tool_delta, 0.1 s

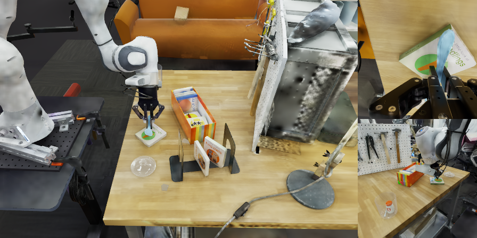R -122 677 714, 1 88 -47, 100 2 6, 11. Camera 724, 0 67 74, 100 0 0

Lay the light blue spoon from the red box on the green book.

R511505511498503501489
